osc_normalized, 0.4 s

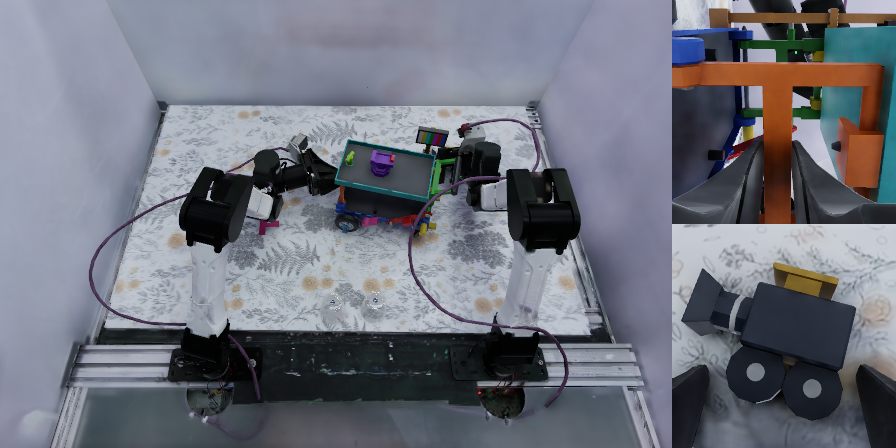R 529 -278 19, 89 16 -42, 17 -98 -1, 83. L 419 23 118, 32 -95 0, 0 0 100, 14. Camera -194 36 937, 50 1 -86, 0 -100 -1

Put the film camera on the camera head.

[0.003, -0.001, -0.001, 0.000, -0.003, -0.008, 0.33, 0.000, 0.000, 0.000, 0.000, 0.000, 0.000, 1.00]
